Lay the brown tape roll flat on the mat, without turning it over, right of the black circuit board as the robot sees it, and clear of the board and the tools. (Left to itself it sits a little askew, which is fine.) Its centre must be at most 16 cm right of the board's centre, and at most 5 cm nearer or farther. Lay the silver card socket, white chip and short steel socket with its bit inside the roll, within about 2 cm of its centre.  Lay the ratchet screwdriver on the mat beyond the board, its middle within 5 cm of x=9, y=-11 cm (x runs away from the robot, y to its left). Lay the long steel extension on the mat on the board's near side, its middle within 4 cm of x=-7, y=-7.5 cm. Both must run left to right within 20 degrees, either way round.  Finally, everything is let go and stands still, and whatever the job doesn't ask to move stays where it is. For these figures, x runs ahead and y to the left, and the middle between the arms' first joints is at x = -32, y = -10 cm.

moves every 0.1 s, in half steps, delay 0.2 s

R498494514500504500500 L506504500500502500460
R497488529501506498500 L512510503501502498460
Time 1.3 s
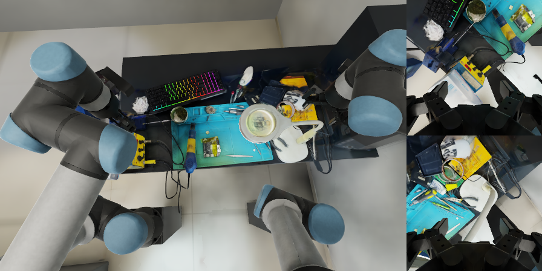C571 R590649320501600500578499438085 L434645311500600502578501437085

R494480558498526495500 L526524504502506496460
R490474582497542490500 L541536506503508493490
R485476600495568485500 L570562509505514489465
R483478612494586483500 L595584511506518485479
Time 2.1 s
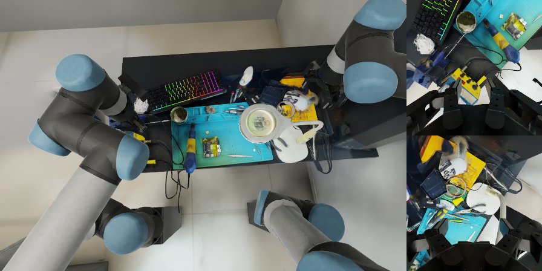C571 R588644338508600495545492411085 L448656314509599506572498431040

R483528601493618475500 L667646508511534472500
R485540595493618475500 L669646504512534470500
R487558585491618475500 L670646500513536469500
R486574576491618475500 L671644498513536469500
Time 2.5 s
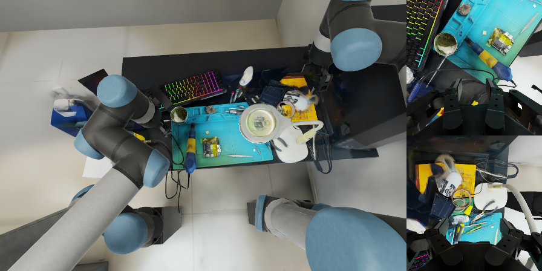C571 R586646350514598487497487401085 L468673317521597509562494421040

R487596559491618475500 L673640493514538467500
R486614544492620473500 L675638489514538467500
R486634524492620473500 L678632482514542465500
R485650511491620475500 L682626477515544463500
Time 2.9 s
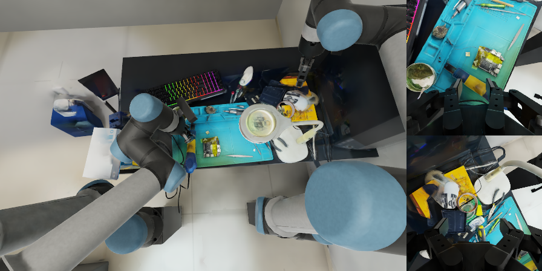C571 R584655359514596476448487415085 L489689318536593510548491413040

R484664496493616475500 L689610471518548460500
R484672485492612477500 L695594467519552458500
R486670475493600480500 L694568464519554458500
R489664469492590482500 L692544464518556460500
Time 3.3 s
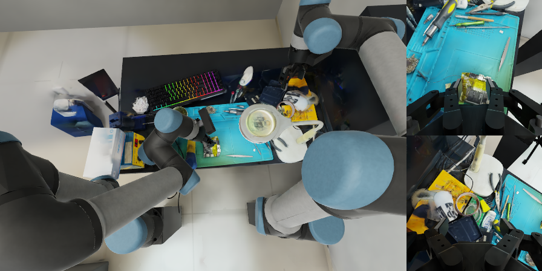C571 R582673361510594468413492451085 L512703316552585509530492405040

R491644470493570484500 L676524466517552464500
R492624471494556489500 L664510469513548469500
R495596474497538492500 L638508474511540474500
R498574480497524497500 L618510477508534480500
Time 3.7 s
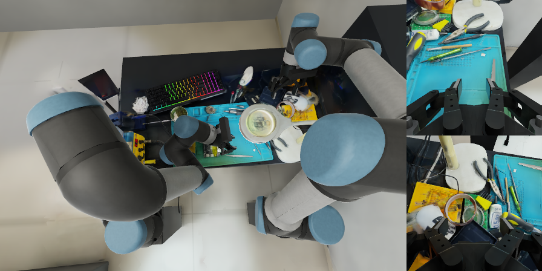C571 R581689359505593463402498481085 L532708313565576503509496401040

R498550484497514497500 L587516483505524487500
R499532487498508499500 L562522486503516493500
R499520491 L539520490502508496500
R500512494 L522516494
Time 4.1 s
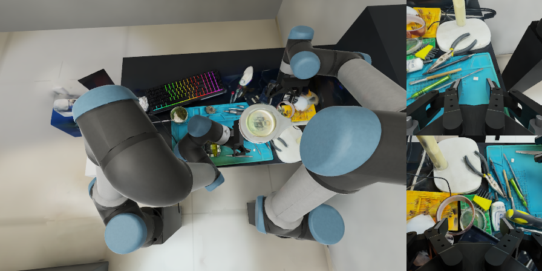C571 R581699356503592462400501494085 L548709311572569495494500400040

R500508494 L511510494
R500508494 L506508496
R500506494 L503506497
R500504496 L502504496
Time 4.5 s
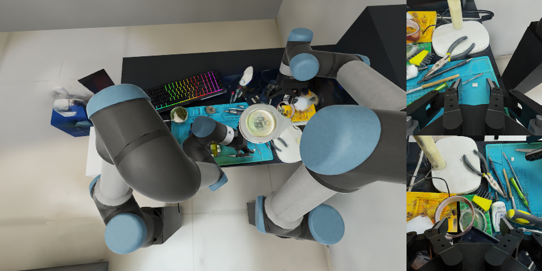C571 R581700356503592462400501494085 L551710310573568494492500400040

L501504498
hold
hold
hold
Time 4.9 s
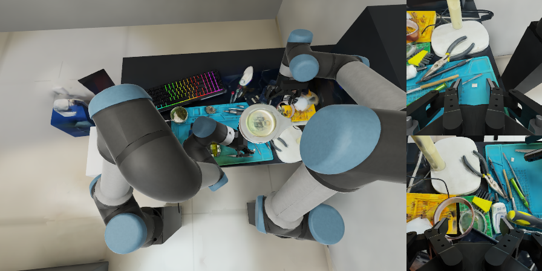C571 R581700355502592461400500495085 L551711310573568494492500400040

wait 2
R500512494503500499460 L507514499500502500477
R501524487506500500460 L514528497500502500477
R500536485506500500460 L520540498500502500477
R500542485506500500490 L525546497
R501538487504498500462 L522542498501500498487
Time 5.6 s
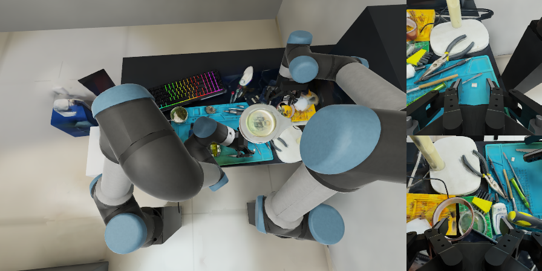C571 R581702354502593462400500495071 L552713310572569494492500400030

R501532492504498500477 L520536498
R500522494502498501489 L516526498
R502514496502500501489 L512520498
R501508498 L509514499
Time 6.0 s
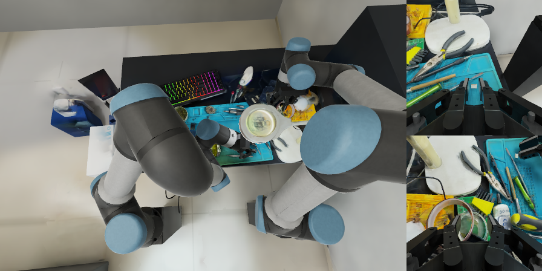C571 R580707353502593464400500495034 L554718309573568494491500400017

R501504498 L506512500
L504508500
L504504500
hold
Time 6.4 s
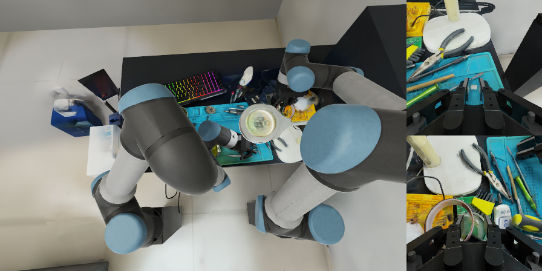C571 R581708353502593464400500495034 L555719309573568494492500400017

hold
hold
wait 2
R500498500500500500466 L500500500499500502483
R500498500500500500466 L500500500499500502483
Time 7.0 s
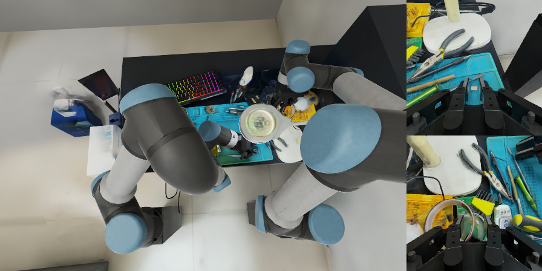C571 R581708353502593464400500495034 L556719309573568494492500400017

R500498500500500500466 L500498500499500502483
hold
R499498502500500500479 L489484500500500500491
R499498502500500500493 L480470501500500500490
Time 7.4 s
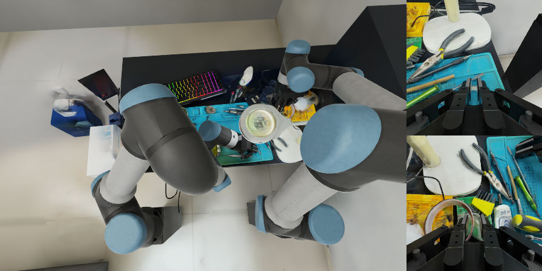C571 R581708353502593464400500495007 L556719309573568494492500400010

R500482506500500500494 L471452503500500500490
R501468509500500500494 L462438504
R499450513 L468446504
R500436517 L475460503
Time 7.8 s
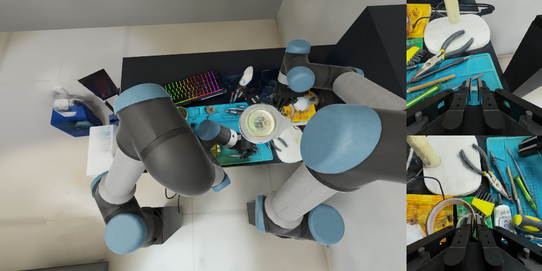C571 R581707353502593464400500495006 L554717309573568494491500400010

R498448514 L484474502
R498462510 L491484501
R498478506 L493490501
R498488504 L495494502
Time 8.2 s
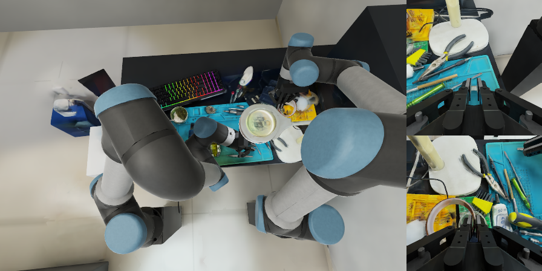C571 R581700354502593464400500495006 L551712309573569494491500400010

R498494504 L496496500
R498496504 L497496501
hold
hold
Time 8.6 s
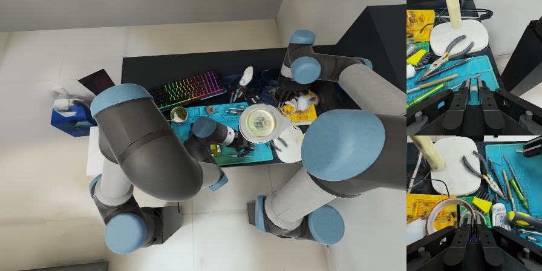C571 R581699355502593464400500495006 L551711310573568494492500400010

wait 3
R491492494498500499494 L484496502
R482484491496500500494 L466490504500500504490
R453482472489498500494 L423490508502500512490
R429484456483498500494 L387492512502498520490
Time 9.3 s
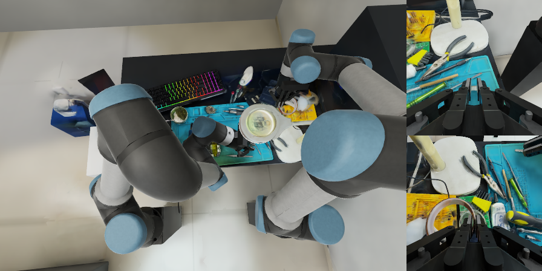C571 R580698355502593464400500495006 L550710310573568494492500400010

R394494431476498501494 L344492516503496529490
R367506413470498501494 L312492521503494536490
R345518402465498501494 L301488523503494540490
R331528396463498500494 L297484521502494542490
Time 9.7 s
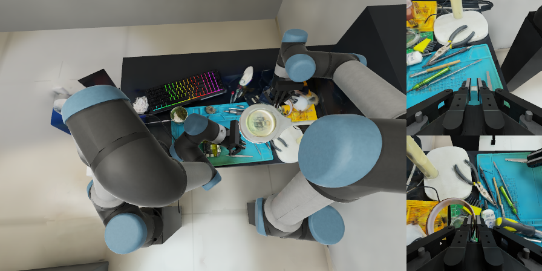C571 R570697349502590457400499494006 L536709312566575495493500400010

R325534400463498500494 L313484519501494539490
R321538403463498500494 L329484517500496537490
R326536418461498501494 L357488513501496530490
R332536430461498501494 L380490509500496526490
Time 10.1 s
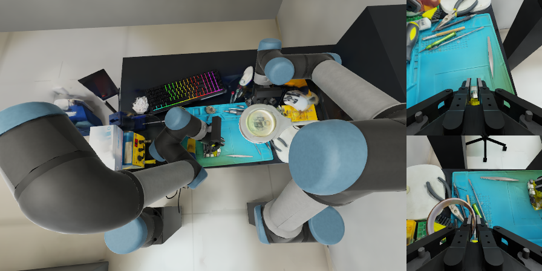C571 R550700337502583444400498493006 L512707314553585498495500400010

R348538443463500500494 L411494507501498518490
R365542449465500501494 L435496506501498513490
R394552453472500499494 L460498503501498509490
R420562452477500499494 L475500503
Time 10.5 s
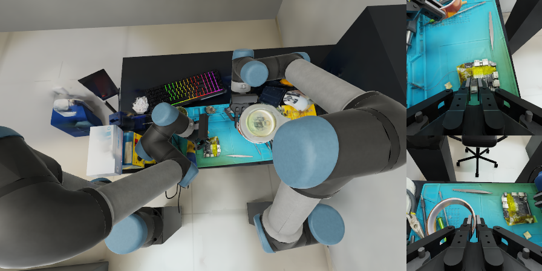C571 R530704329502574432400496493006 L499706316544590498496500400010

R449564455485500500494 L487500501
R471564460489500500494 L493502501
R486554466
R493546474
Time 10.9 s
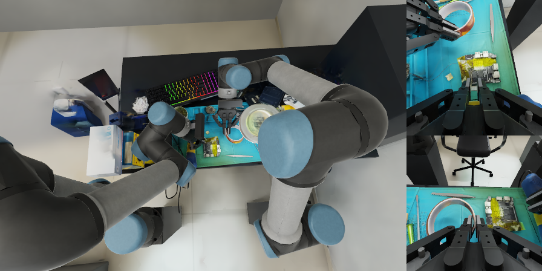C571 R521710324502568426400496493006 L496706316542591499497500400010

R499532480
R501522487
R502514490
R501510492
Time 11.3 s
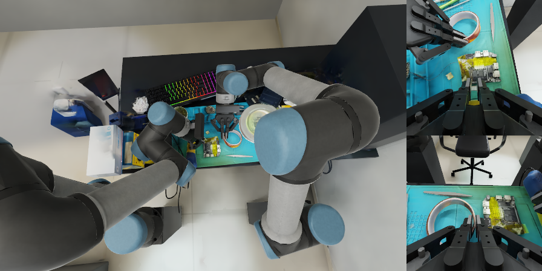C571 R520715322502567426400496493006 L496706316542591499497500400010

R500508494
R502508494
R502506494
R502506494
R503498499498500499520
R500490504498500499520
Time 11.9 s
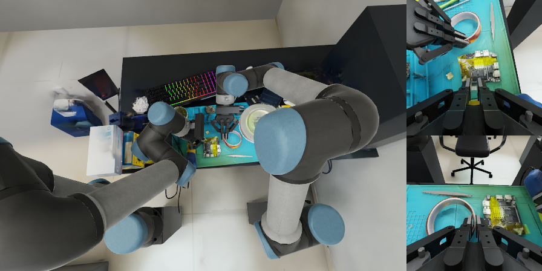C571 R520715321502567426400496494006 L496706316542591499497500400010

R501468518498500499520 L501500498
R502448531500500500520
R516432545503506499510 L516498502497502497490
R532422554505514498500 L534498507493502495490
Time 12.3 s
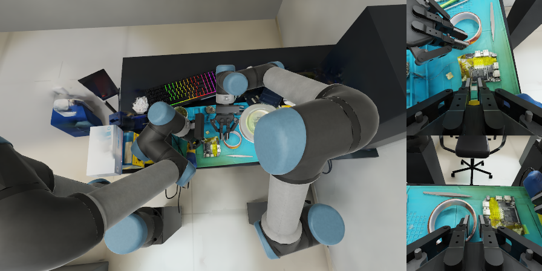C571 R520713322502566425400496494026 L496706316542591499497500400010

R568422567513528495500 L570500520486506488490
R601424576518542492500 L599502532480508481490
R633434587522556489500 L625502538474508479490
R658442595524564488500 L640500542473510476490
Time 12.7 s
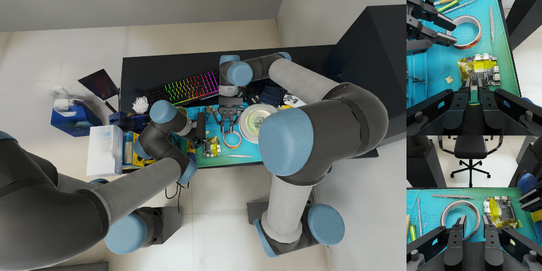C571 R525705329498568427400497501026 L500706317545589495496496400010

R669456605524572488500 L641496536475508481490
R675466612525574486500 L640492527478508485490
R664478617524574488500 L626504515484506491490
R653484618522574488500 L611516504489504495490
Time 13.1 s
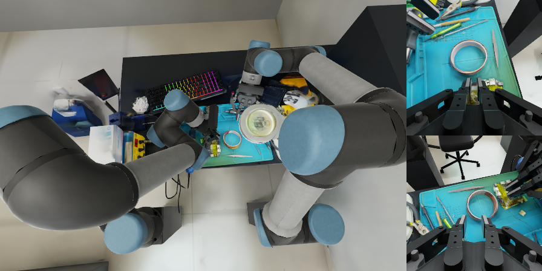C571 R543698341483576437404501527026 L516707322552584484491486401010

R632492612521570487500 L590540496493502497490
R612494606520566489500 L570558492
R590498593517556490500 L554562490
R573498581516548492500 L541562491
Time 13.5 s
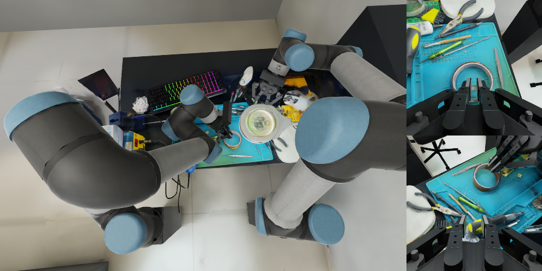C571 R560697355470582451416502555026 L529710322553582479490482402010

R552498562511536494500 L531548493
R539498546509528495500 L524536495
R527498530506518496500 L516522498
R516498519505512498500 L512512498
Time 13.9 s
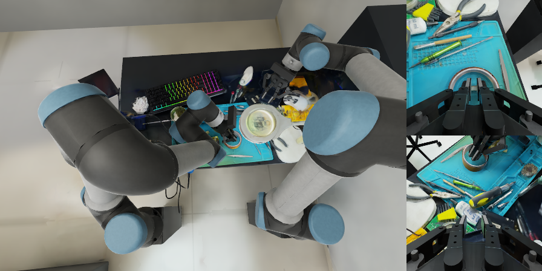C571 R568697364465586462428501569026 L533717321554582478490481402010

R511498511503506499500 L509506499
R506498507 L506502500
R506498502 L506500500
R504498502 L506500500
